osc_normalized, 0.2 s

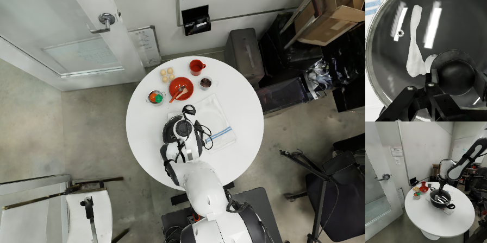R 590 39 162, 3 0 -100, -8 100 0, 47. Camera 470 65 1287, 17 -4 -99, -27 -96 -1

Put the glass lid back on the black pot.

[-0.011, 0.001, -0.023, -0.004, 0.016, 0.003, 0.86]
